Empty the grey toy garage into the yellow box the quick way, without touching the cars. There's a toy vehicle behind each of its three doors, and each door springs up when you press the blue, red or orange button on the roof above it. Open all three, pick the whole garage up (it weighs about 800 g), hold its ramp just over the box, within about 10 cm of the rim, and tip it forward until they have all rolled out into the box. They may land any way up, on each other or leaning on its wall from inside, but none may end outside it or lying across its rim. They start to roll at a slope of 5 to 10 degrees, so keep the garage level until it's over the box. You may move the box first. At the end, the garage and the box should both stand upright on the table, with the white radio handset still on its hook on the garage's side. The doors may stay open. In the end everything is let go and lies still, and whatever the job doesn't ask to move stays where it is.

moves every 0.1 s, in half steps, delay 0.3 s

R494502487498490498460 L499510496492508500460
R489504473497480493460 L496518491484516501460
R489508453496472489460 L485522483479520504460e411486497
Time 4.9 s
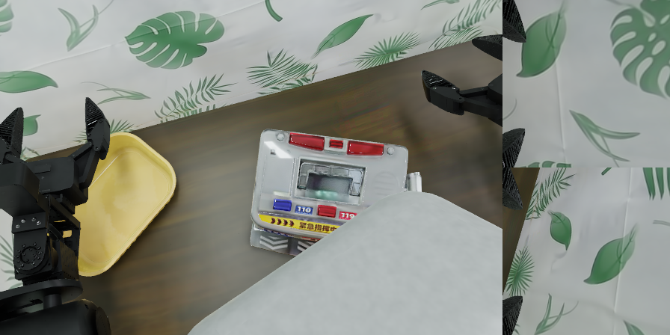C578 R571668330457559568585501553092e595656212 L426663312485525596599501516093e457657170

R483508440494466487460 L484530478476524506475e399478494
R483510433493466486460e571458471 L479538473474526509489
R480508435494464487460e568454475 L479538473473526505500
R485508434494464487469 L478536475473524505500
R483510433493466486484 L478536475472524507500
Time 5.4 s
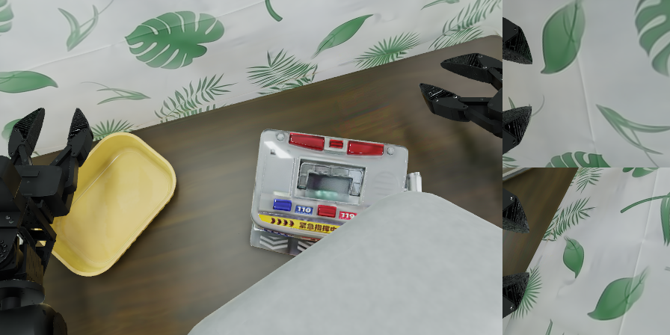C578 R565669317445565552567497574031e605650208 L426672307504544590600503494046e441654170

R481510433494464487500 L483538474473526505500
R477508432494462487500 L482540476473526505500
R481510433493466486500 L482542476473526505500
R478508435494464487500 L487542475473528505500
R479512433494464489500 L487544475471526504500
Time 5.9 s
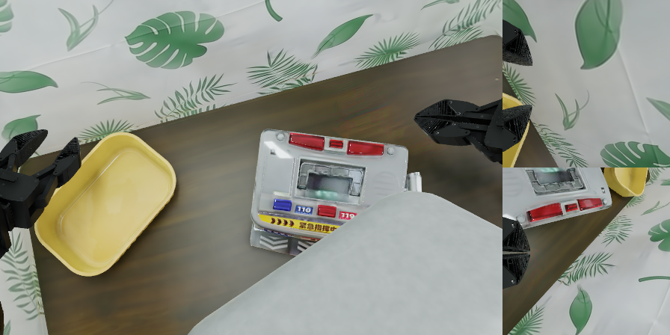C578 R559671300440574529539495592000e619640205 L422683300522565573595501470045e421645175

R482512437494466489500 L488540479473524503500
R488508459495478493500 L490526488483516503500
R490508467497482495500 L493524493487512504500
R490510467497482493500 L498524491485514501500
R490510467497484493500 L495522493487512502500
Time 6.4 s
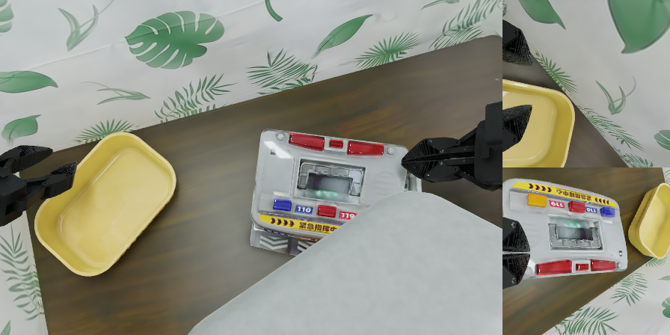C578 R555673286441581509511497599000e627632206 L419693294533580551587495451045e406634183

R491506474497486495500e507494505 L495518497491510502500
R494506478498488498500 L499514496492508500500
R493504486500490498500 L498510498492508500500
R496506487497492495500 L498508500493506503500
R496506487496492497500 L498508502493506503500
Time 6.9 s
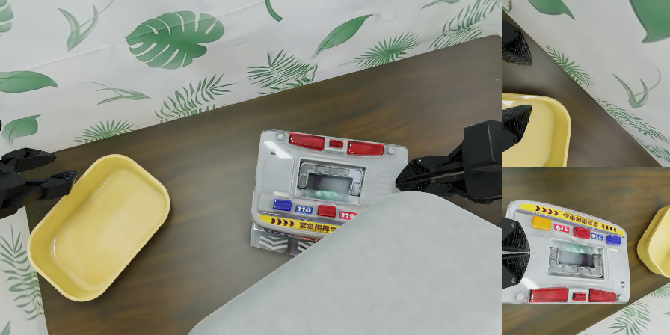C578 R552674279444583500497498600000e631630208 L419698293537584539582490444045e402630188

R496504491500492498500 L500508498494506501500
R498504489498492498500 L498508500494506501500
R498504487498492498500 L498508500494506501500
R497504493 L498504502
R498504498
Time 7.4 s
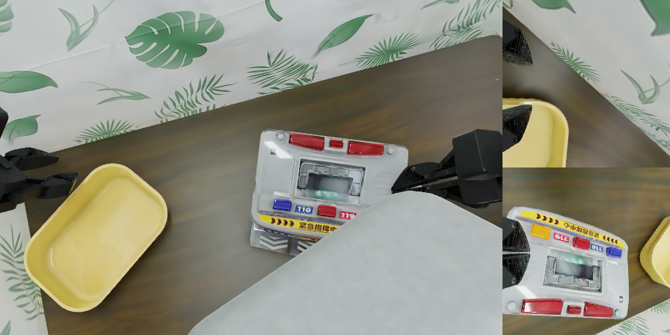C578 R552675276447584495490500599000e632629210 L419700292538587531579487440045e401628193

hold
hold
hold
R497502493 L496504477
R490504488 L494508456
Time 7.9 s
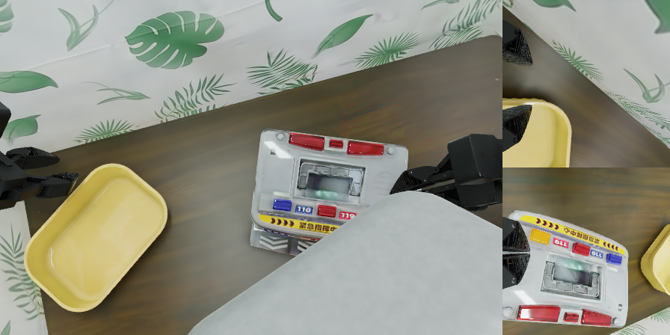C578 R551676275447585493488500599000e633628211 L419701292538588529578486439045e401627192

R482510476 L489520441
R479514471 L488530436500502500500
R486510477 L491524453
R488516479 L494534468
R487526481 L496546477
R489518482 L498538479
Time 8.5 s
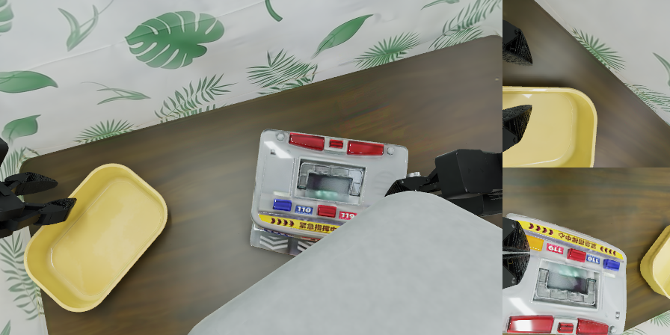C578 R548678271447585494488500599000e633627209 L417705280539588529577486438045e400625184

R496518491 L502528488
R496522499e491512496 L501528496
R498522498e489512494 L503522495500500500460
R496516499 L503510496500500500460
R498498500 L500488500500500500466
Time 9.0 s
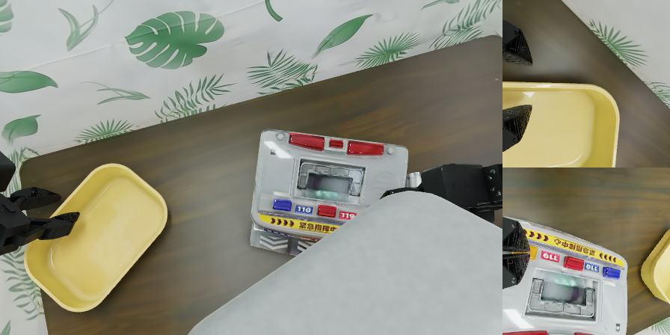C578 R546684269448585494488500599000e633627208 L417713277539587529577487438045e401626181

R500482500 L500474500500500500486
R495482503 L500472502
R493488505 L500480500
R491492502 L502488498
R492494500e489516504 L500488500
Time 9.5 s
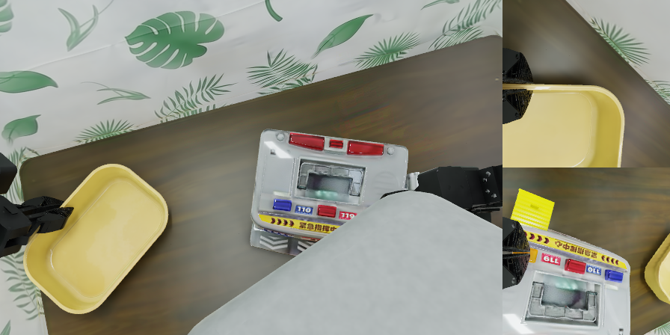C578 R546683268447585493488501599000e632628207 L417711277539588529577487438003e401625180

R492494500e487518502 L500486500
R490492500 L500488500
R494494501 L500494500
L502498498
L500498498
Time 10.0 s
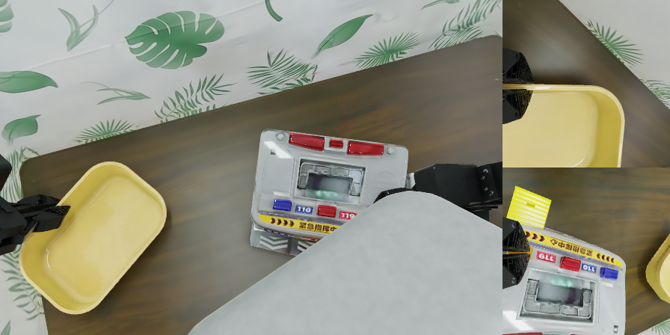C578 R544682269447585493488500599000e631630209 L417708277539587529577487438003e400624180

hold
hold
hold
hold
R477494504 L518500493500510500499
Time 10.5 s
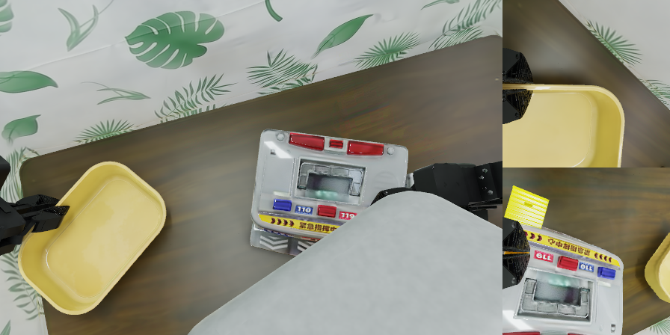C578 R544681269447585493488500599000e630632212 L417708276539587529577487438003e400623180

R454490507 L535502487500520500499
R435494510 L555504478498528500499
R429502508 L564504474498530500499
R444504505 L553502480500524500499
R467510502 L553502478500524500499
R483518503e480520500 L562500474500528500499
R489516502e482518490 L556500476500524498499
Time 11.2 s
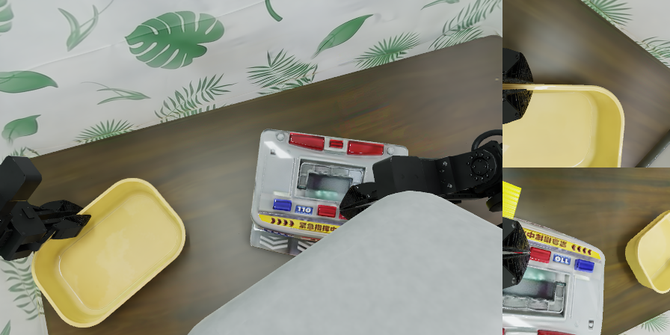C578 R531681271447585493488501599000e627638226 L429708271544588520562486423003e399622180

R492514498 L553500478500524498499
R498512500 L560502475500528500499
R500510498 L555500478500524500499
R502508498 L557500479500524500499
R500506500 L564502476500528500499
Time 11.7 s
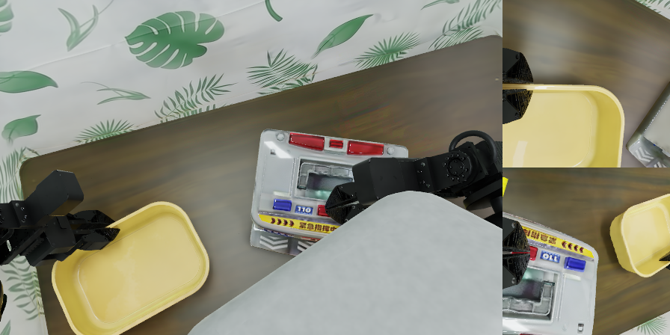C578 R528685271447585494488500599000e624641228 L443708265547588509543486411003e399622181

R500504500e490510490 L559502479500524498499
R500494500e489510494 L557502479500524498499
R500486498 L562504476500528498499
R498484500 L558504477500524498499
R473484505 L553510478500526498499
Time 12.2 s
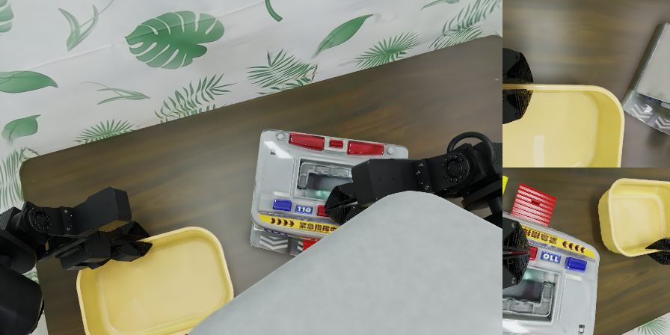C578 R528685271447585493488500599000e623642228 L456709260547588499523487404003e400626184

R447482508 L560514475500534500499
R429486510 L551516479498528500499
R424496512 L535514489500520498499
R435500508e434530554 L517514495500512498499
R461510502e457522512 L509512496498506500499
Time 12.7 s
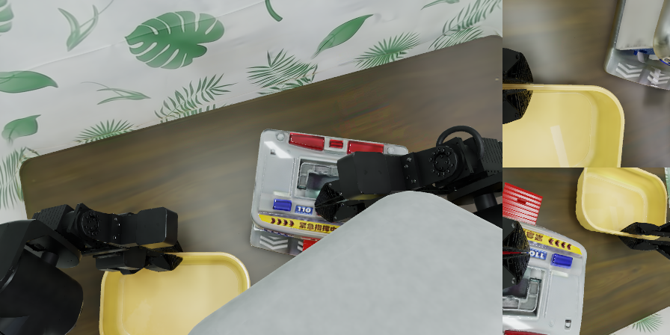C578 R520681272448585494489501599000e617646237 L470711254546588487498486401003e403631188

R478522500 L502512498
R490524498 L502508500500502500540
R498520500 L502504500502500500540
R500500500 L502478502502500500535
R500484500 L502454500502502502516
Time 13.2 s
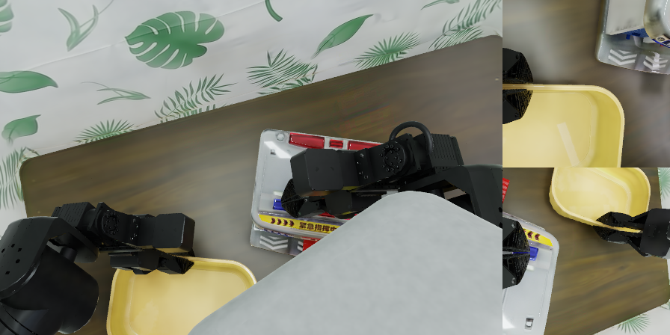C578 R511684274447585494488500599000e608651245 L472714253546587484492486401009e404633190

R512470500 L508436510505502503505
R526468501 L515430515505502503500
R534466505502502502500e524488492 L517430516505502503500
R522478502e513496488 L511454514
R536486501 L521458518504502501537
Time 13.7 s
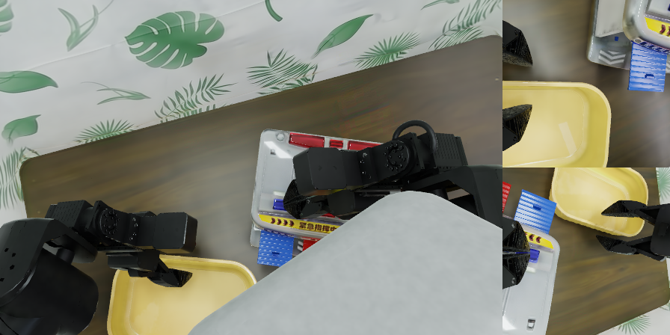C578 R514680273447585493488501599000e610650245 L473703253544589485492487401044e404632192

R556482503500504500500 L530450522504502501537
R544488507 L527464518504502499528
R516498503 L511488506502502500510
hold
hold
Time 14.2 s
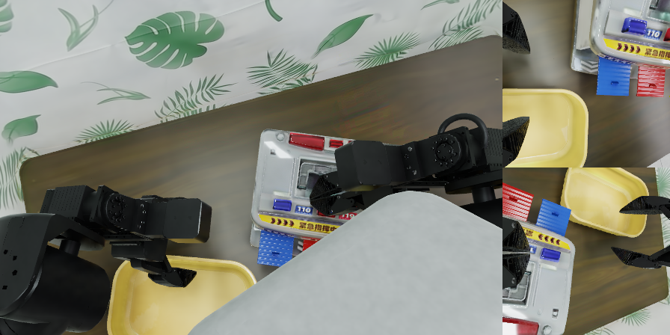C578 R523675274446584495490500599000e616647241 L479691258543589487491490401079e404632197

hold
hold
R522500512500500502500 L513486509
R544498523499498504500 L527470518502500502500
R562498535 L543460529506502501500
R566500536e530476451 L553460533506504501500
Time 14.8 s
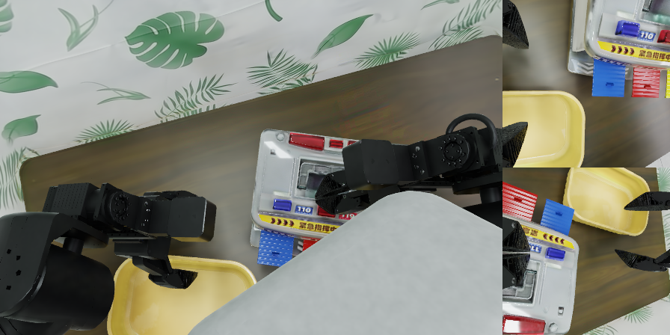C578 R524675274445584494488500599000e618645237 L479690258542590487491490401081e405633201

R565500533498504502500e529474459 L554462535e517492589
R569500532 L558468536504504501500e520482596
R571500532500504500500 L555474541505504505500
R566500527500502502500 L557478540505502503500
R566500527e527468475 L560482538504502503500
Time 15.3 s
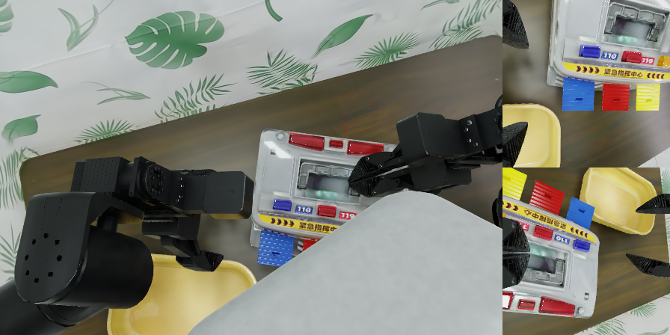C578 R539674281444582493488500599000e624641225 L491681266541591489490493401081e411635217

R568500526500504502500e534460482 L560488538504502503500e541478581
R573500525 L562490539504504503500e542472578
R571500524498502500500 L557492542505504505500
R567498523500502502500e524470492 L561496541505502503500
R564498525500502502500e530462494 L562498539
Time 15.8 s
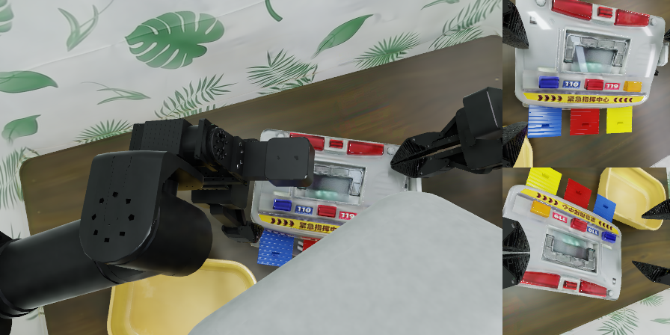C578 R555673287442581493488500599000e629635218 L507677276538592491489495401081e422632237

R568500519 L558500538504502503500
R558500518498502502500 L550504534e549484542
R546500517e522468502 L541504529
R538500516e527460505 L532502525502500502500
R533502509 L527502518
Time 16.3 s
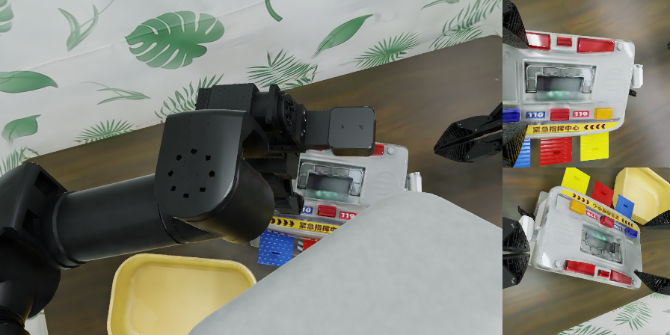C578 R571673292440580492487501599000e633629217 L522676285536593493487498401081e434629249

R526502505500500500500 L522504514502500502500
R519500506 L518504514
R515500505e519470506 L515502509
R511498504e521464506 L511502508502500500500
R516502501 L509502508
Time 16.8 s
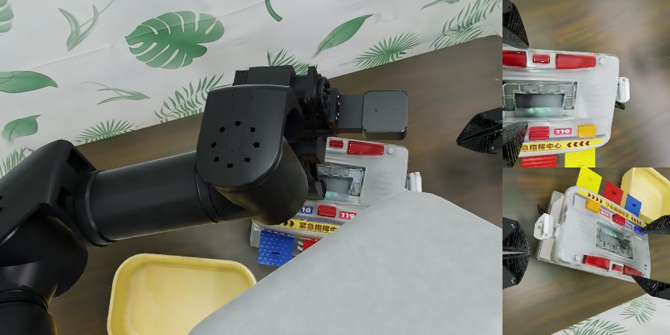C578 R578673295439579492488500599000e637624217 L528677289535594494487499401081e441627254

R514502503 L509502508
R511500504500500502500 L511502508502502500500
R509500504e511478506 L511502508
R505500503e511478506 L505502505
R507502497 L501502504
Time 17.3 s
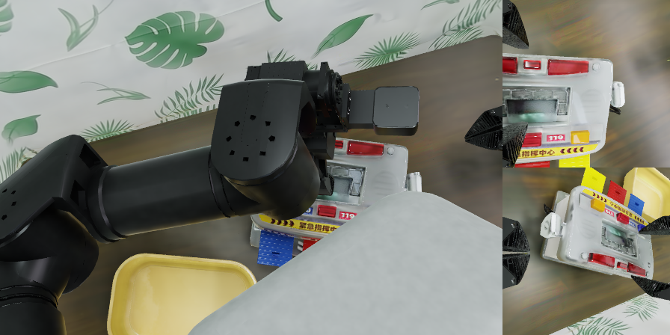C578 R580672296439579492487500599000e639620218 L531677291535594495487499401081e444627255

hold
hold
hold
hold
hold
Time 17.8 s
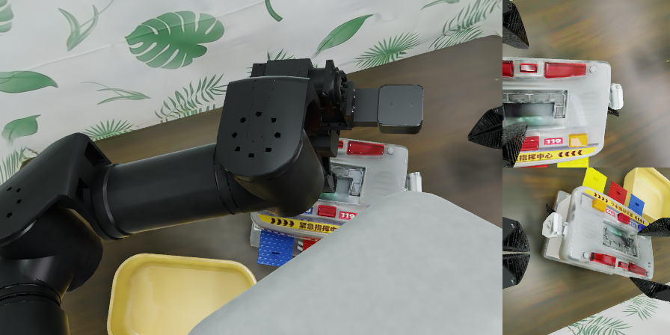C578 R581672296439579492488500599000e640618218 L531678292535594495486500401081e445627255

hold
L501516506
L500530512
L499540506
L498544500
L496536497
L496528497
L498514500500498502460
L498506498500498502460
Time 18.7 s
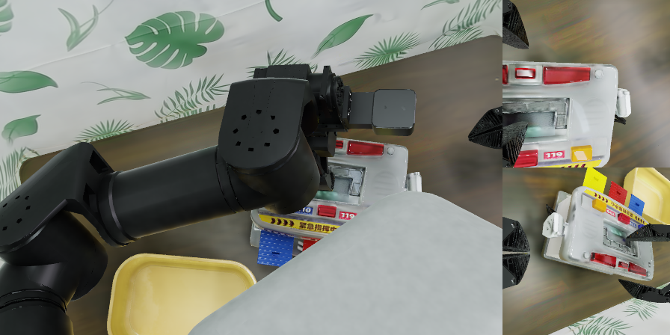C578 R581672296439579492488500599000e640618218 L532686293535594495486500401081e446630253

L500500500500500500460
L500500500500500500460
L500500500500500500460
L500500500500500500460
L500480500
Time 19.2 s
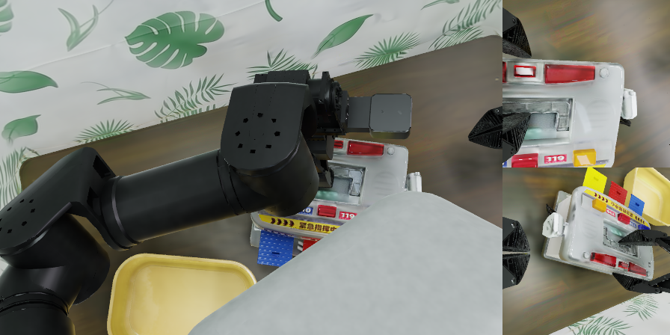C578 R581672296439579492488500599000e640618218 L531688293534594495487500401062e446631253

L500460500
L504426503
L505404505
L507410507
L505428507
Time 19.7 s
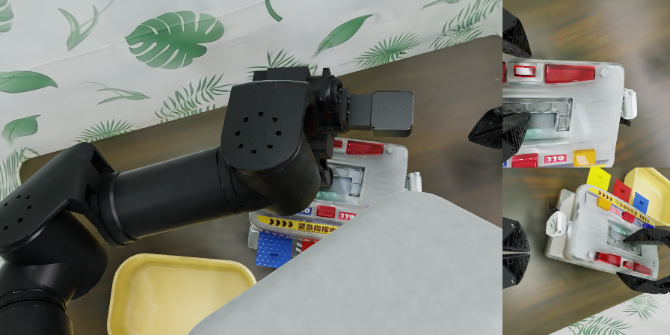C578 R581672296439579492488500599000e640618218 L530682292533594494487498401062e446628255

L504460503
L505480503
L504492503
L504492501
L502492502
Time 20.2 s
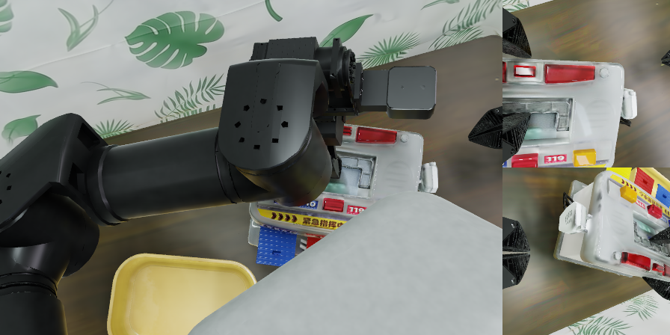C578 R581672296439579492488500599000e640618218 L531669293533594495487500401062e446621259

L502492502
L502492500
L502496500
hold
hold
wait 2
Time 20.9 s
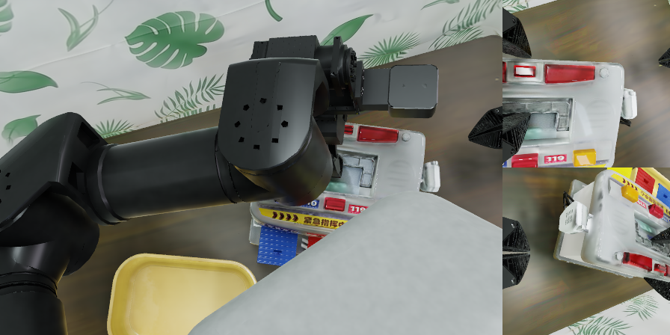C578 R581672296439579492488500599000e640618218 L531668293534594496487500401062e444621259

L484500501
L465500499
L443500499500496500490
L431502499
L447502498
L447502500e449486482
L437500498e438484475
L432498505
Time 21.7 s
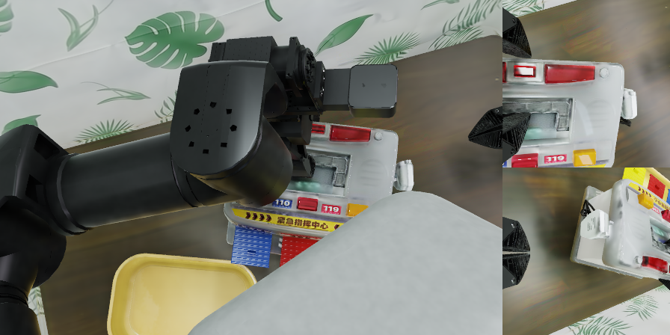C578 R581672296439579492488500599000e640618218 L519668294534594496489500401062e434620255

L434498505502496500490
L431502499
L435504499
L435502497
L429502496500496500490
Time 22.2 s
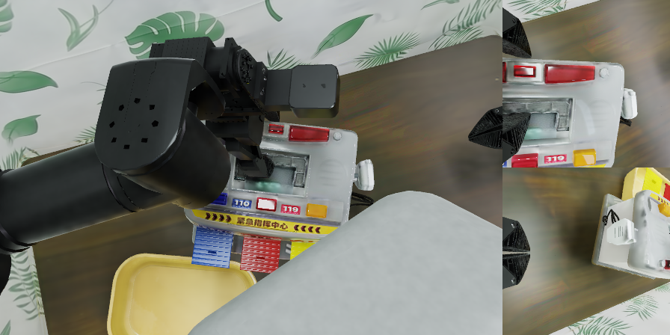C578 R581672296439579492488500599000e640618218 L503668293534594496488500401062e421618248

L435502499e452480462
L437502500e454478462
L428500502
L442500503
L455502499
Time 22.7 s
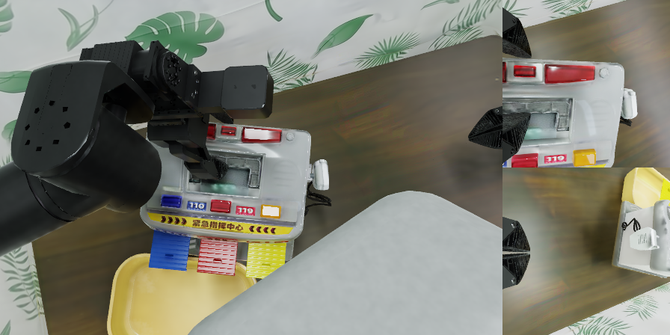C578 R581672296439579492488500599000e640618218 L487668293535594497489500401062e410616238

L460502496498498500490
L470494488504496499490
L487484481513498498490
L498482477515500499490
L498484479513500498490
